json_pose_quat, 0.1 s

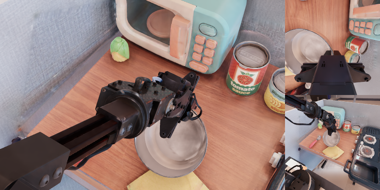R 323 7 109, 57 1 -82, 82 2 57, 7. Camera 1 -125 613, 49 32 -81, 55 -84 0
{"arm": {"position": [0.323, 0.007, 0.109], "rotation": [0.210, 0.668, 0.682, 0.212], "gripper": 0.007}}

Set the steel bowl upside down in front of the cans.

{"arm": {"position": [0.334, 0.001, 0.121], "rotation": [0.291, 0.644, 0.646, 0.290], "gripper": 0.000}}
